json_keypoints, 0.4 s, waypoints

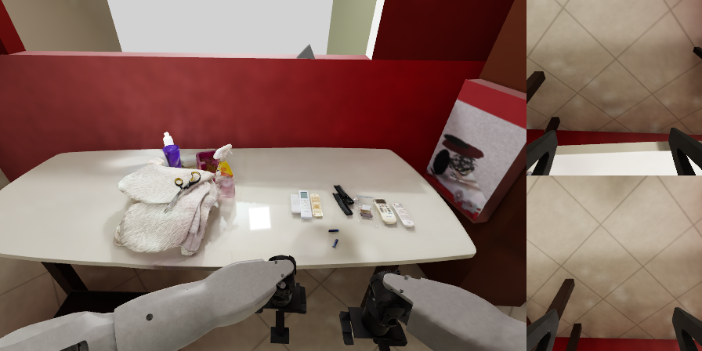R 438 -191 142, -1 0 -100, 6 100 0, 89. L 531 16 123, 17 -1 -98, 5 100 0, 89. Base. Head 0 36. Camera 153 58 840, 82 0 -58, 0 -100 0
{"right": {"points": [438.6, -190.1, 262.2, 434.9, -245.1, 142.5, 441.0, -136.0, 142.0]}, "left": {"points": [510.4, 17.1, 241.5, 533.7, 70.2, 123.2, 528.4, -38.6, 123.4]}, "base": [0.0, 0.0, 0.000], "head": [0.000, 0.620]}

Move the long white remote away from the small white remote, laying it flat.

{"right": {"points": [439.2, -190.1, 263.1, 435.9, -245.0, 143.3, 441.5, -136.1, 142.9]}, "left": {"points": [510.3, 16.3, 242.8, 534.3, 69.4, 124.6, 528.7, -39.4, 124.8]}, "base": [5.6, -0.8, 0.000]}
